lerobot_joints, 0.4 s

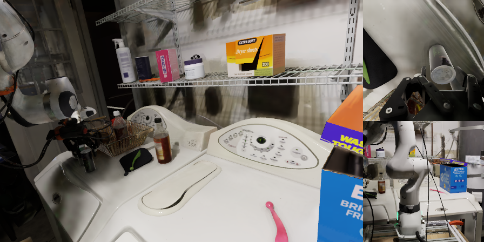R joints 22 16 26 -132 -16 156 10, 376 428 60, 12 13 -98, -77 64 0, 64. Camera 202 -486 412, 58 76 -29, 76 -64 -13
{"j1.pos": 21.8, "j2.pos": 15.5, "j3.pos": 25.5, "j4.pos": -132.3, "j5.pos": -15.9, "j6.pos": 155.8, "j7.pos": 10.4, "grip.pos": 72}

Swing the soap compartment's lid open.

{"j1.pos": 14.2, "j2.pos": 6.9, "j3.pos": 28.9, "j4.pos": -135.1, "j5.pos": 2.0, "j6.pos": 151.3, "j7.pos": -4.0, "grip.pos": 72}
